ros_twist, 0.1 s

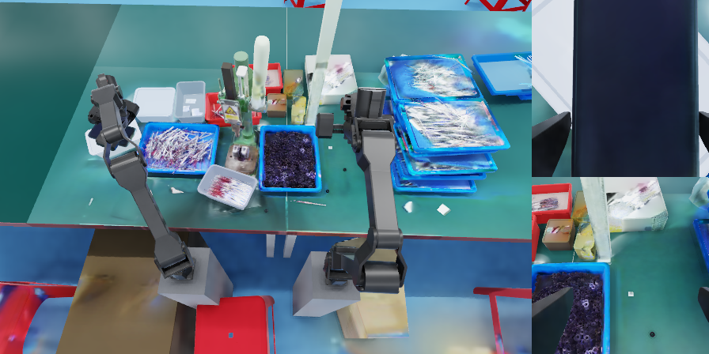R 354 -230 292, 77 0 -64, 0 -100 0, 86. L 445 515 76, 10 36 -93, 97 -24 2, 86. Camera -176 -29 941, 47 2 -88, 4 -100 0

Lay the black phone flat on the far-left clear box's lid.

right_twist: {linear: {x: 0.000, y: 0.000, z: 0.000}, angular: {x: 0.00, y: 0.00, z: 0.00}}
right_gripper: {position: 0.086}
left_twist: {linear: {x: -0.025, y: -0.038, z: 0.060}, angular: {x: -0.02, y: 0.02, z: -0.04}}
left_gripper: {position: 0.086}
